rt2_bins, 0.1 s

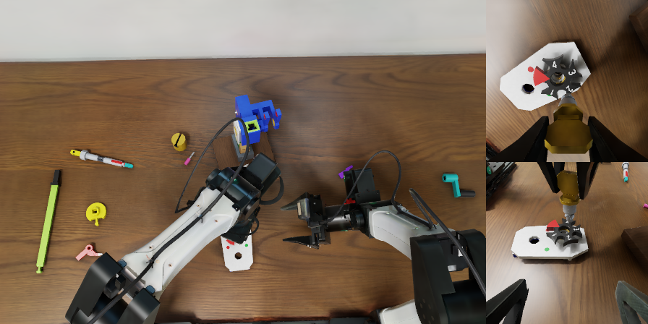R 238 -66 82, 0 92 -39, 100 0 1, 69. L 235 43 112, 2 -3 -100, 90 -43 3, 29. Camera 50 42 932, 38 -1 -93, -3 -100 0

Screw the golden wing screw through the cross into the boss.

0 129 128 128 128 128 128 55 128 128 128 128 128 128 255
